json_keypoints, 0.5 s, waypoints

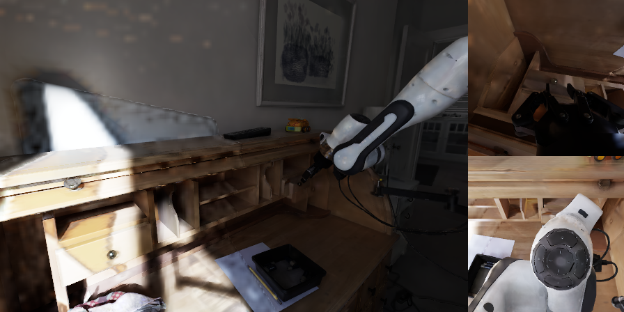R 692 -167 239, 62 -16 -77, -1 98 -21, 45. Camera 179 679 539, 75 -63 -21, -65 -76 0
{"arm": {"points": [618.1, -146.9, 331.5, 692.5, -198.3, 246.2, 692.2, -135.0, 232.4]}}

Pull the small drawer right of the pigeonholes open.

{"arm": {"points": [646.7, -161.0, 291.2, 720.8, -212.6, 205.8, 721.0, -148.9, 192.3]}}
